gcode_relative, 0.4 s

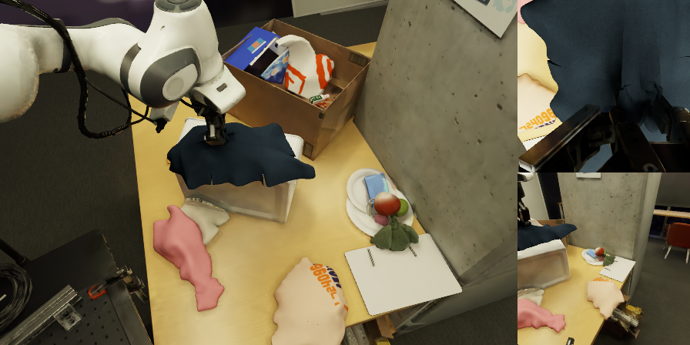R 680 207 450, 14 5 -99, 53 84 12, 29. Camera 459 -313 1044, 32 52 -79, 85 -53 0

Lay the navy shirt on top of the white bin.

G91 G1 X21.8 Y46.9 Z-4.2 A0.4 B0.2 C-6.3 S0.3
